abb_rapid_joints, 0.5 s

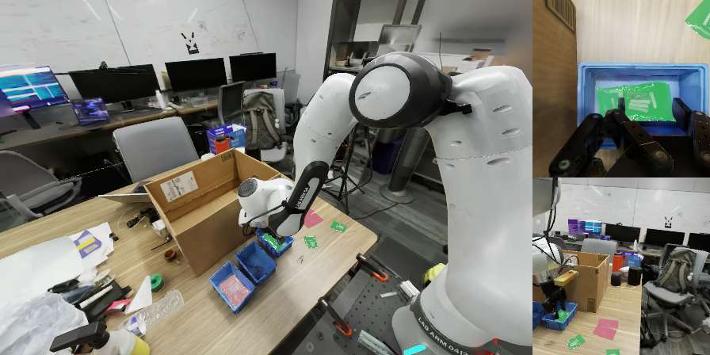R joints -5 33 16 -126 -51 146 -38, 504 77 48, 1 -30 -95, -100 -5 1, 55. Camera 99 395 738, 65 -47 -59, -62 -79 -5
MoveAbsJ [-5.1,33.3,16.2,-125.8,-51.4,145.9,-38.3], vmax, fine, tool0;
g_MoveTo 55.2;

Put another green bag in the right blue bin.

MoveAbsJ [-5.1,32.6,16.2,-126.4,-50.6,145.9,-38.8], vmax, fine, tool0;
g_MoveTo 16.8;
